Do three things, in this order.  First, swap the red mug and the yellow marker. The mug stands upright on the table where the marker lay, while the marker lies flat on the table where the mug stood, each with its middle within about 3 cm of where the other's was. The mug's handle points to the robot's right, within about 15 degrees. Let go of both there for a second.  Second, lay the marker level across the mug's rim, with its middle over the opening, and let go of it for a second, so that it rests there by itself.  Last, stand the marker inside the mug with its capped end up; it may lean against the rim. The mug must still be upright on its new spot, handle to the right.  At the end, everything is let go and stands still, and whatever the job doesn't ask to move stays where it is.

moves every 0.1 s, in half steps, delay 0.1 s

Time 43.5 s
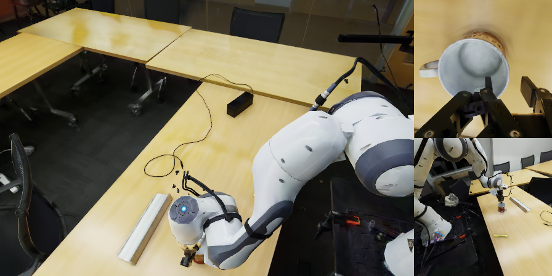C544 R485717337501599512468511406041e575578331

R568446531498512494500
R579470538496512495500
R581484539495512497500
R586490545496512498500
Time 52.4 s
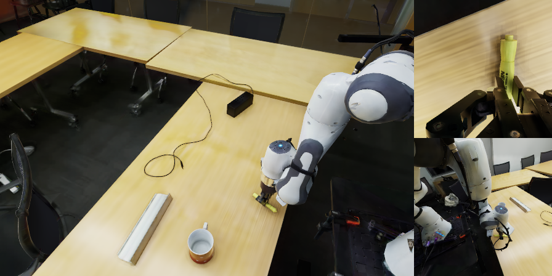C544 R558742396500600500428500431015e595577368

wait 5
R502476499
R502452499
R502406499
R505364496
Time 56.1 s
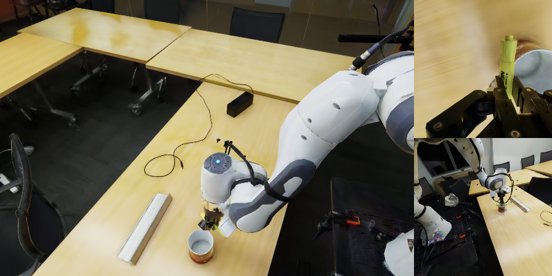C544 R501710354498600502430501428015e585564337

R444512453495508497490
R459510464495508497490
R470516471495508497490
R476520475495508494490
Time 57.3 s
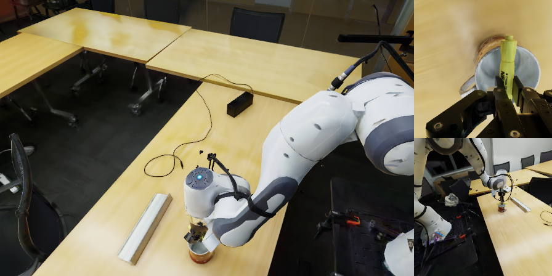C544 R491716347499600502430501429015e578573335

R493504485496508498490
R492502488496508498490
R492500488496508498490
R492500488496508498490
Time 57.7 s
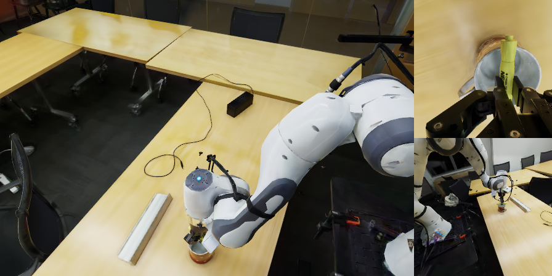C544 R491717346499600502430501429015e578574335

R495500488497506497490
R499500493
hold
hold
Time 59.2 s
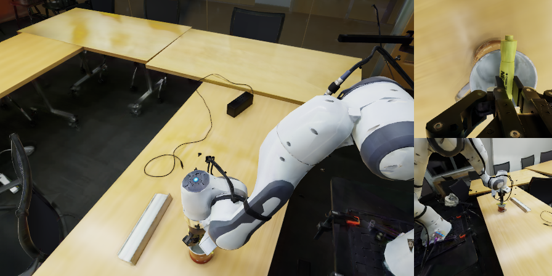C544 R491718345501600500428501431015e577575334

R496502501
R496500501500500503530
R496500501500500503530
R496500501498500501529
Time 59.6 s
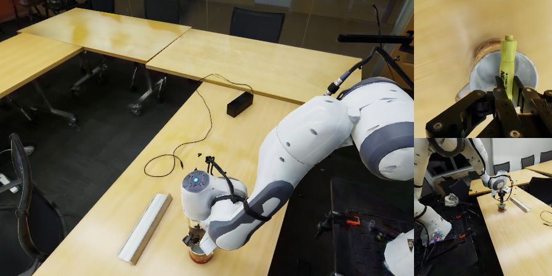C544 R491719345501600500428501431025e577575334

R496500501498500501519
R497500500498500501510
R500502500
hold
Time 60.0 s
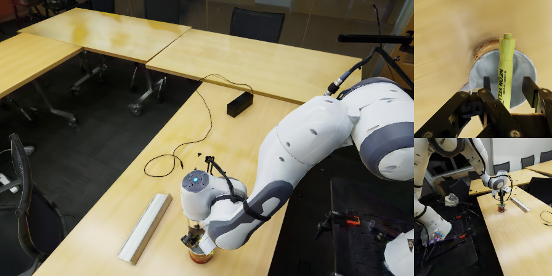C544 R490718345501600500427501431045e577575334

hold
hold
hold
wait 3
R500490497506498508500
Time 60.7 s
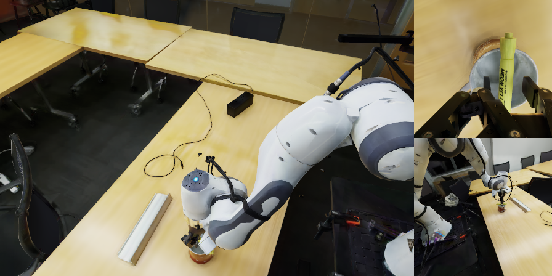C544 R490719345500600500427500431045e577575334

R499478498514498514500
R507472496525498520500
R520464493535500526500
R531466484540502529500
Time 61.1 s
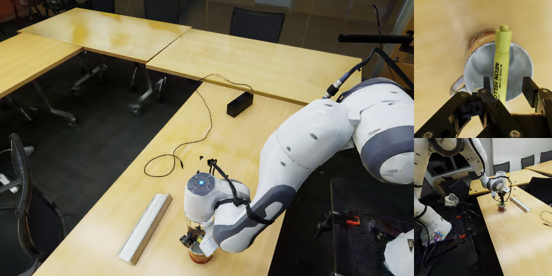C544 R487718346492600505428498431045e577575331

R540468476540502532500
R543478474540502534500
R543486477538502533500
R534490484528502524500
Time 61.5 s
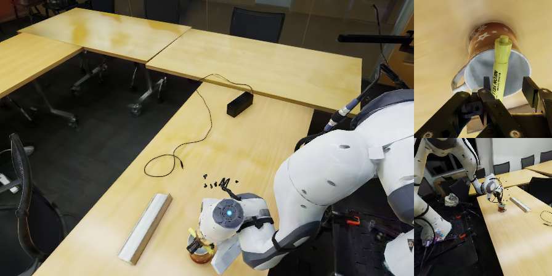C544 R491716343473592527428499431045e577574309

R519500492524502522495
R507506505524502522495
R501510517525502523500
R500508513518502519500
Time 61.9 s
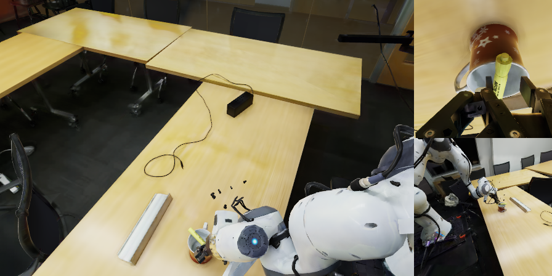C544 R493717341465587536428500430039e578579291

R496510508516502515500
R493508511513502512500
R492502512510502512500
R492498509508502509500
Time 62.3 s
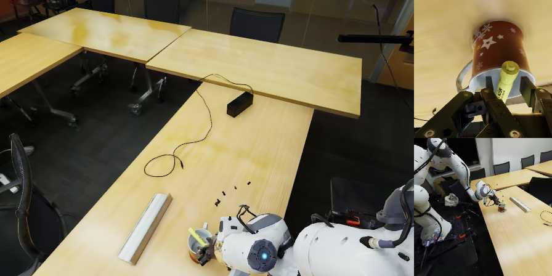C544 R493719342459581542428501430039e579588279

R493496504505502506500
R493492501
R492490499
R494490500
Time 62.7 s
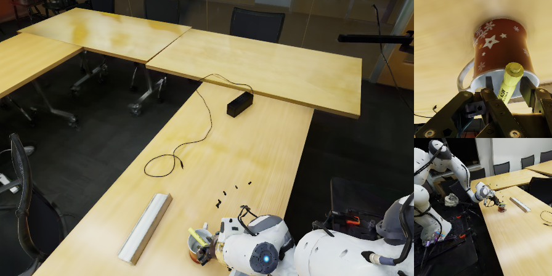C544 R493720343458580544428501430039e580591277

R496494498
hold
hold
hold
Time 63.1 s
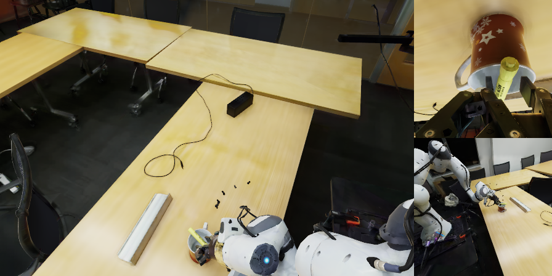C544 R492719343457579544428500431039e580591276

hold
hold
hold
hold
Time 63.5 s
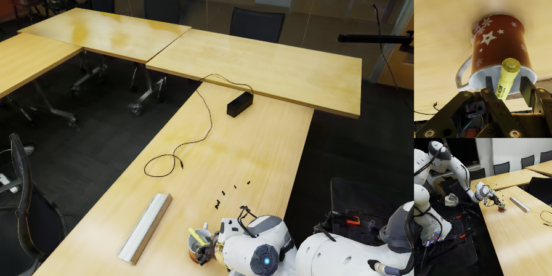C544 R492719343457579545428500431039e580592276

hold
R500500500499500498461
R500500500499500498461
R500500500499500498465
R500500500499500498475
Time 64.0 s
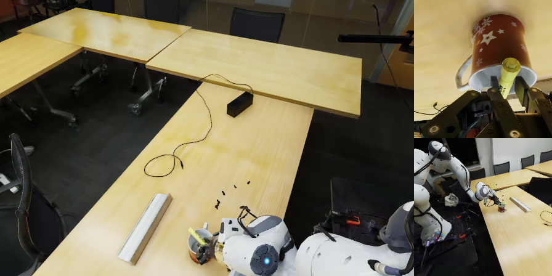C544 R492719343457579545428500431021e580592276

R500500500499500498484
R502500499499500498486
R502500499499500498486
R502500499499500498486
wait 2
R502500496
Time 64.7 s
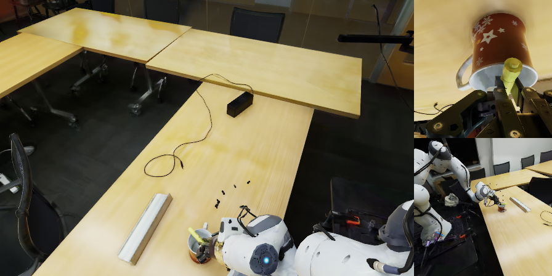C544 R492719343457579545428500431015e580592276

R502500496
R503500497
hold
hold
hold
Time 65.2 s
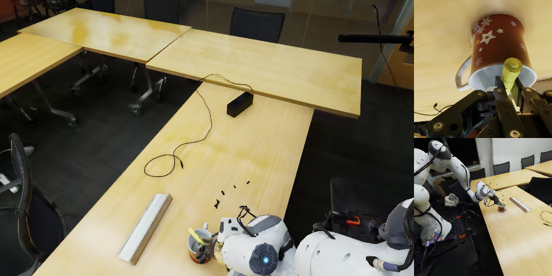C544 R492719343458579544428500431015e580590277

R505482496492500491490
R506464492483500483490
R511448488472500474490
R512434487463500469490
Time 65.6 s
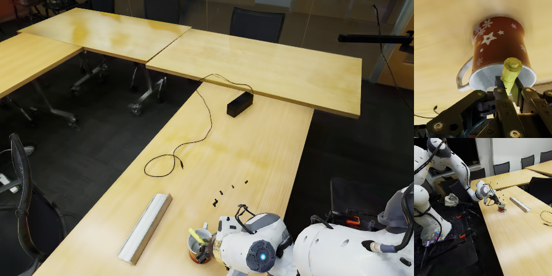C544 R493718342464584541428502431015e580582287

R512428487457500465490
R512426487457500465490
R515438487457500465490
R521458485459500464490
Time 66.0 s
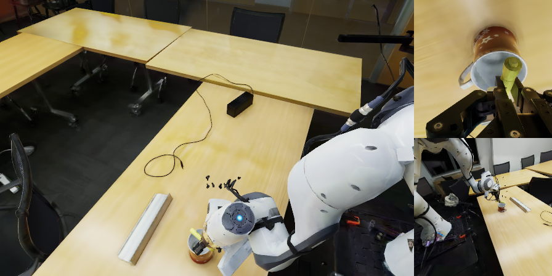C544 R494706341480596522428501430015e583564314

R524484479458502463490
R524504472456504461490
R516518473455504459490
R509526474455504459490
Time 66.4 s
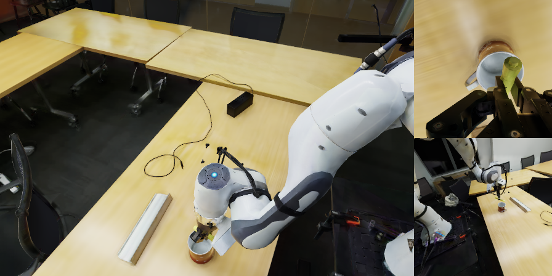C544 R497699341500600503429502429015e587560331

R496538480454506458490
R487550485452508459490
R474562491452508459490
R466570494452508459490
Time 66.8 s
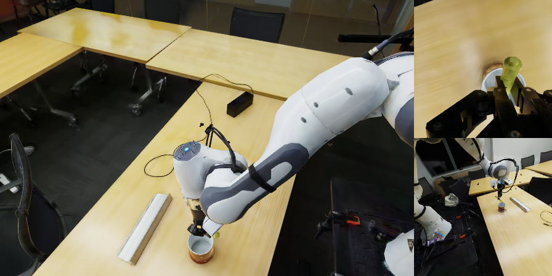C544 R499696342521596484430503429015e584567339

R464582494459508467490
R461592491465508474490
R464612486476508484490
R470618481482508489490
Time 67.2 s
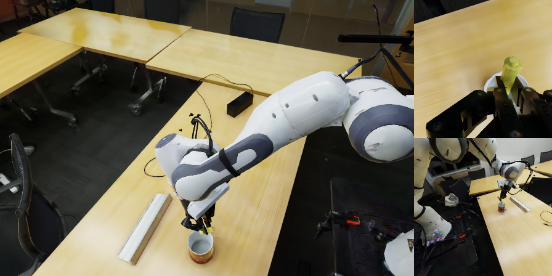C544 R497700345533590471430502428015e578580345

R475616477489508493490
R482594476492508494490
R486584475493506495490
R488574476495506494490
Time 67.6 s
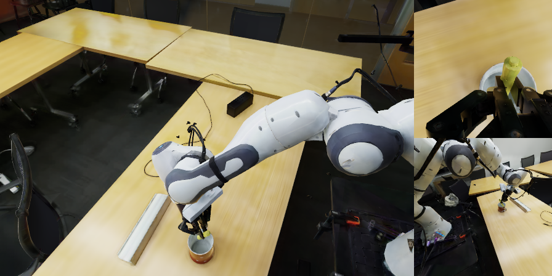C544 R493711346534588466430500429015e574593347

R491572477496506495490
R495570475496506495490
R498566476496506495490
R501564476498504494490
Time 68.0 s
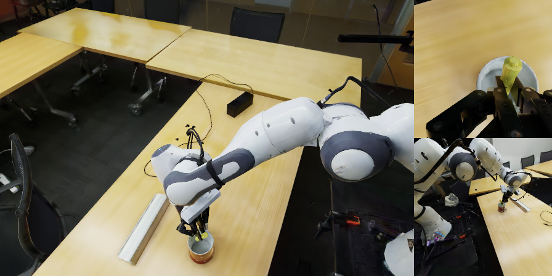C544 R492715347534588466429500429015e573597347

R501562476498504494490
R501564476498504494490
R501564476499504496490
R502562477499504496490
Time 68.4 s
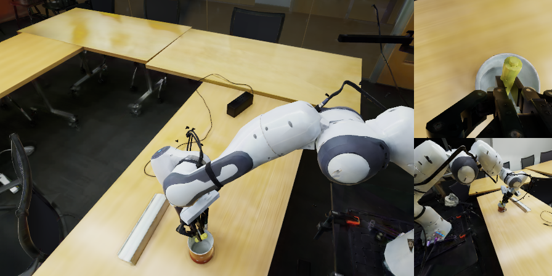C544 R491717347534587465429499429015e572599347

R503558476499504496490
R505554478499504496490
R505550478500504494490
R506548476500506494490
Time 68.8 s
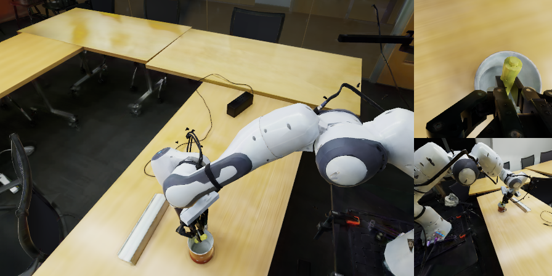C544 R491718347534587465429499429015e572601347

R506548476500506494490
R508548475500506494490
R505544478500506494490
R500532484500506497490
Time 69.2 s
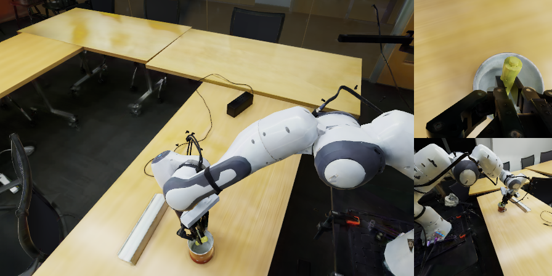C544 R492722344535586464429500429015e571603347

R495516494
R493502501
R494494505
R497494505
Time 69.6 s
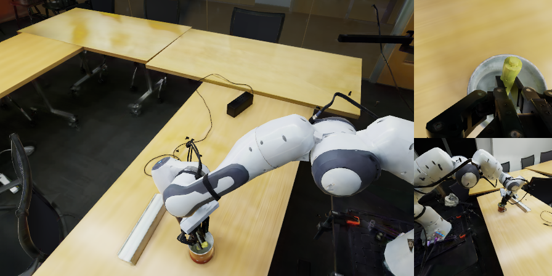C544 R492725343535586464428501431015e570606345

R501496502
R504498499
R504498499
R504498499
R506498498
R506498498
R506498498
R504498499
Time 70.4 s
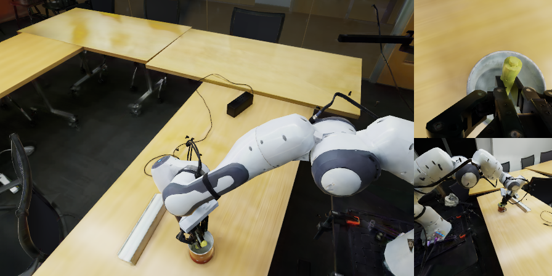C544 R491725344535587464428500431015e570606345

R504496499
R502494499
R502494499
R500496497
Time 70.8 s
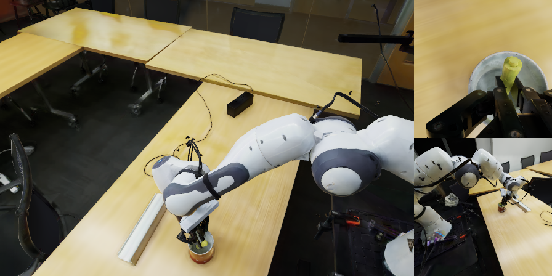C544 R492725344535587464427501431015e570606346

hold
hold
hold
hold
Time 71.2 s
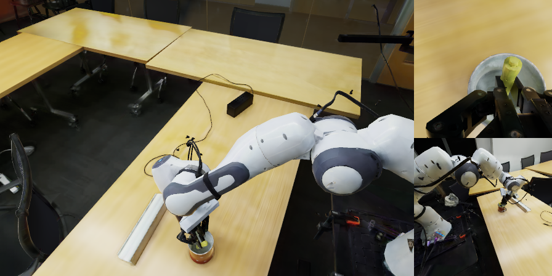C544 R492724344535586464428500431015e571605346

hold
R498500501500498500516
R498500501500498500516
R498500501500498500516
R500500503500498500507
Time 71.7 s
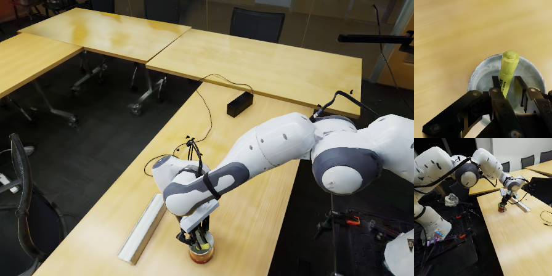C544 R492724343535586464428500431031e571605346

hold
hold
hold
hold
hold
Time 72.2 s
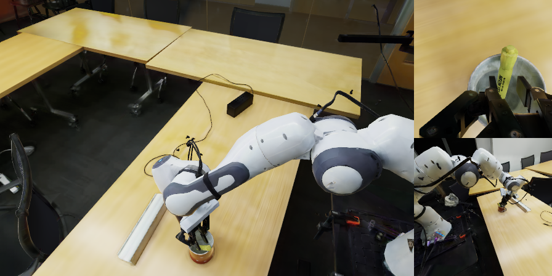C544 R492724343535586464428500431031e571605346

hold
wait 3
R494484508
R487466516
R477432525
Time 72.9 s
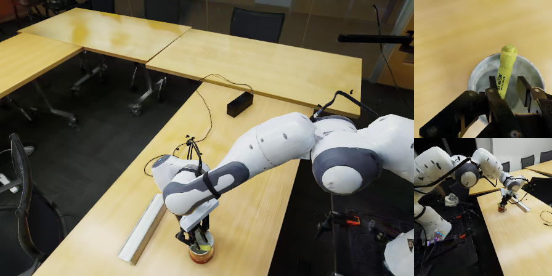C544 R491723344535586464428500431031e571605346

R470404533
R470382533502500499511
R473372530502500499511
R481388521502502499512
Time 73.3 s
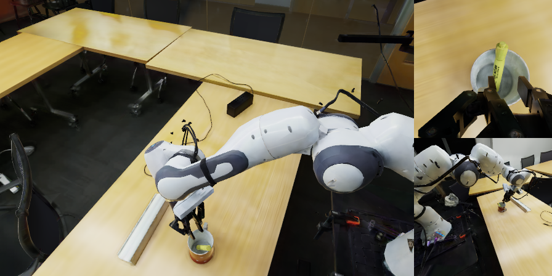C544 R487710348535586464428499430037e571603346

R487410516
R495448507
R500478500
R502496496
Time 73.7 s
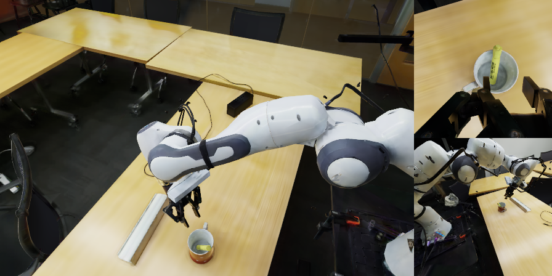C544 R484695352534587464429499430045e572600346

R503504495
R503504495
R500504494
R500504494
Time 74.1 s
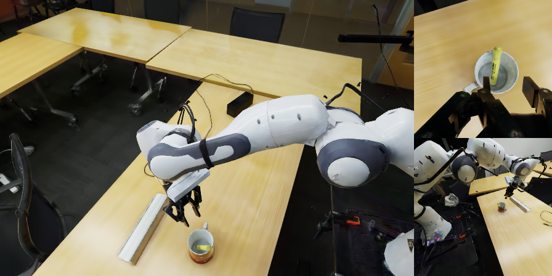C544 R485695352535587464428500430045e572600346

R500504494
R499504496
R499502496
hold
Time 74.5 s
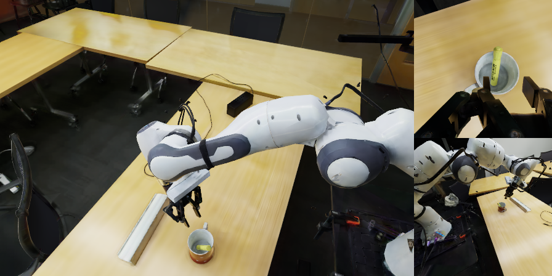C544 R485696351535586464428501431045e572600346

hold
hold
hold
hold
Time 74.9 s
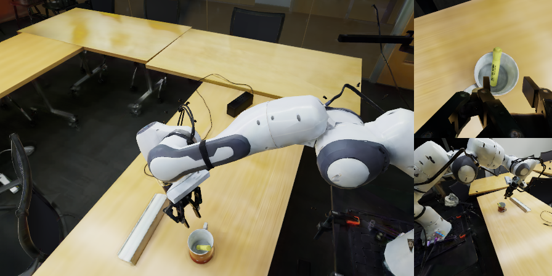C544 R485696351535586464428501431045e571600346

hold
hold
hold
hold
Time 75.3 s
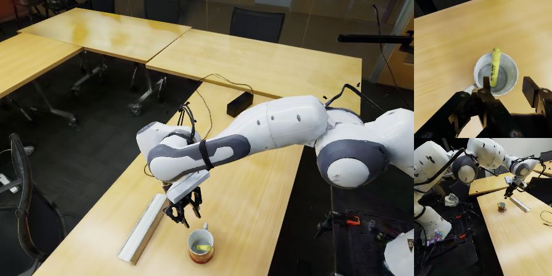C544 R485696351535586464428500431045e571600346

hold
hold
hold
hold
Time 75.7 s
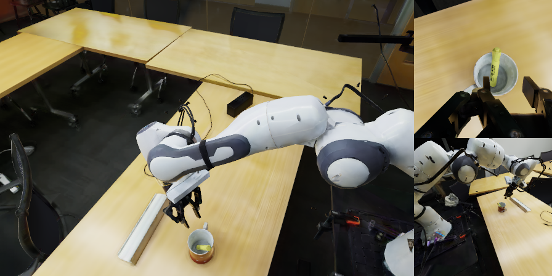C544 R485696351535586464428500431045e571600346

hold
hold
hold
hold
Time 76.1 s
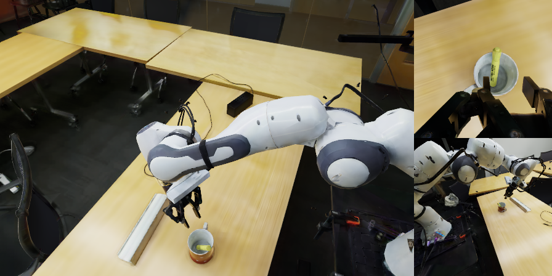C544 R485696351535586464428500431045e571600346

done
